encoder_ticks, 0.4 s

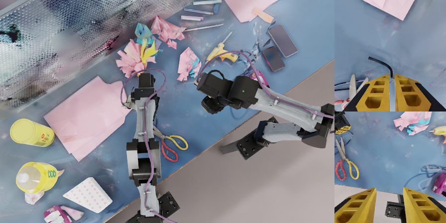R joints 32 76 73 -74 5 21, 225 -149 201, 24 4 -97, 18 -98 0, 38. L joints -32 127 96 -60 0 -71, 350 48 24, -2 1 -100, 63 -77 -2, 4. Camera 116 125 1167, 17 -12 -98, -57 -82 0
2410,2909,2878,1203,2107,2285,38,1682,3495,3140,1366,2052,1236,4

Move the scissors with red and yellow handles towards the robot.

2521,2983,2845,1254,2115,2392,26,1682,3495,3140,1366,2052,1236,3
